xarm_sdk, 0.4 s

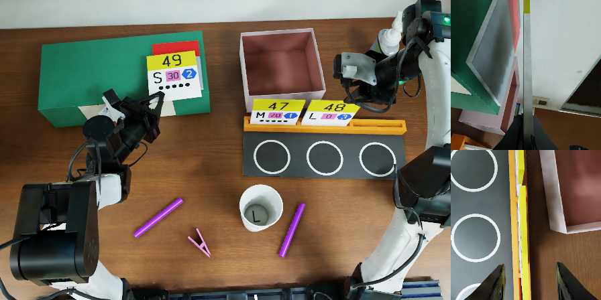R 417 -256 188, 12 41 -90, 99 -9 9, 35. L 442 160 152, 83 -55 -13, 17 2 99, 5. Camera 26 38 897, 35 -2 -93, -4 -100 1
right.set_servo_cartesian([416.9, -255.5, 187.8, 174.2, -24.6, 87.2])
right.set_gripper_position(299)
left.set_servo_cartesian([441.9, 160.0, 151.5, 97.6, 6.4, 57.3])
left.set_gripper_position(44)

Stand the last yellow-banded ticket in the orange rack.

right.set_servo_cartesian([416.9, -255.5, 188.0, 174.1, -24.6, 87.2])
right.set_gripper_position(308)
left.set_servo_cartesian([441.1, 160.2, 156.7, 97.0, 4.0, 55.9])
left.set_gripper_position(0)
